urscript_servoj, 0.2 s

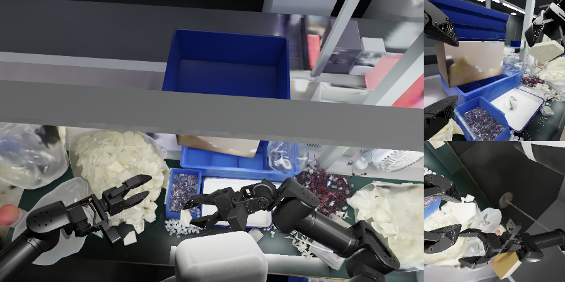R joints -42 -45 51 -133 -11 12 58, 271 88 324, -18 84 -51, 68 47 55, 43. L joints 85 74 59 -124 -27 -25 7, 375 225 279, 58 -74 -32, -25 22 -94, 92. Camera 72 14 1265, 44 2 -90, 7 -100 1
servoj([-0.7250, -0.7920, 0.8915, -2.3291, -0.1904, 0.2071, 1.0143]) # right
rq_move(137) # right
servoj([1.4907, 1.2985, 1.0370, -2.1634, -0.4657, -0.4436, 0.1150]) # left
rq_move(0) # left

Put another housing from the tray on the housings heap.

servoj([-0.7222, -0.7808, 0.9023, -2.3211, -0.1834, 0.2154, 1.0045]) # right
rq_move(170) # right
